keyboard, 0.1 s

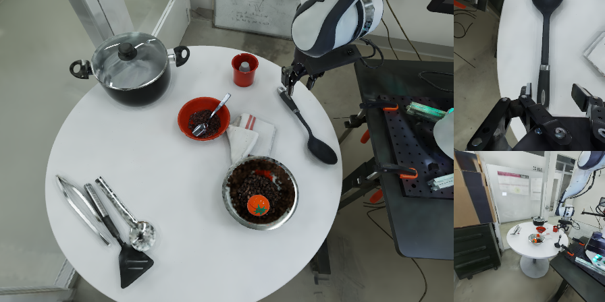R 222 610 518, 5 99 -13, -94 0 -35, 57. Camera 718, 0 89 45, 100 0 0

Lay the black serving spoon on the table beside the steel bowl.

> f10 s1
